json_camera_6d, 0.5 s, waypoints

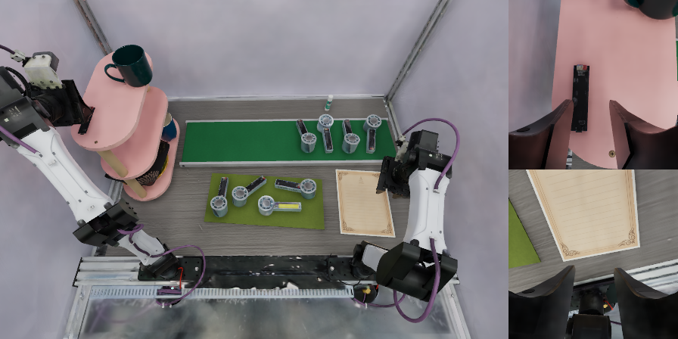R 406 66 853, 11 19 98, 96 25 -16, 43. L -453 -154 720, -2 -48 88, 100 -6 -1, 39. Camera 966, -2 -49 -87
{"right": {"position": [0.406, 0.066, 0.853], "rotation": [0.274, -0.950, 0.150, 0.955, 0.251, -0.157], "gripper": 0.043}, "left": {"position": [-0.453, -0.154, 0.720], "rotation": [-0.053, -0.874, -0.483, 0.998, -0.056, -0.009], "gripper": 0.039}}

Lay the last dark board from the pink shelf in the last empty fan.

{"right": {"position": [0.406, 0.066, 0.853], "rotation": [0.273, -0.950, 0.149, 0.955, 0.250, -0.158], "gripper": 0.043}, "left": {"position": [-0.469, -0.149, 0.747], "rotation": [-0.023, -0.863, -0.505, 1.000, -0.020, -0.012], "gripper": 0.041}}
